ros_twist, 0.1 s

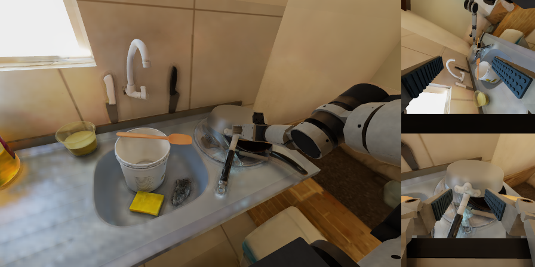R 494 -359 157, 75 -33 -57, -39 -92 2, 55. L 406 273 381, 20 -95 -24, -48 12 -87, 76. Base. Head -24 39. Camera 159 -19 484, 69 -35 -63, -39 -92 8

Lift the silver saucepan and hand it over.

right_twist: {linear: {x: -0.100, y: 0.054, z: -0.170}, angular: {x: -0.07, y: 0.41, z: -0.54}}
right_gripper: {position: 0.055}
left_twist: {linear: {x: -0.002, y: -0.003, z: 0.002}, angular: {x: 0.00, y: 0.00, z: 0.00}}
left_gripper: {position: 0.076}
cmd_vel: {linear: {x: 0.000, y: 0.000}, angular: {z: 0.00}}
head: {pan: 0.00, tilt: 0.00}
